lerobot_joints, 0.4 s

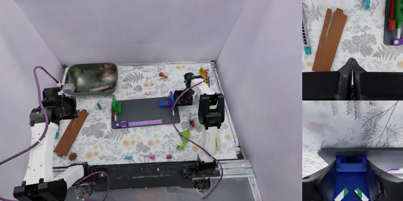R joints 2 128 96 -59 -15 90, 417 -210 23, -2 26 -97, -100 -5 1, 52. L joints 6 69 74 -61 3 4, 270 326 226, 57 1 -82, 1 -100 0, 0. Camera -81 -27 966, 48 -3 -88, -4 -100 1
{"right_j1.pos": 2.2, "right_j2.pos": 128.1, "right_j3.pos": 96.2, "right_j4.pos": -58.7, "right_j5.pos": -15.2, "right_j6.pos": 89.8, "right_grip.pos": 55, "left_j1.pos": 5.6, "left_j2.pos": 68.5, "left_j3.pos": 73.5, "left_j4.pos": -60.7, "left_j5.pos": 2.9, "left_j6.pos": 4.3, "left_grip.pos": 0}

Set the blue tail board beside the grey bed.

{"right_j1.pos": 3.5, "right_j2.pos": 128.1, "right_j3.pos": 96.2, "right_j4.pos": -58.4, "right_j5.pos": -15.2, "right_j6.pos": 90.6, "right_grip.pos": 12, "left_j1.pos": 5.6, "left_j2.pos": 68.5, "left_j3.pos": 73.5, "left_j4.pos": -60.7, "left_j5.pos": 2.9, "left_j6.pos": 4.3, "left_grip.pos": 0}
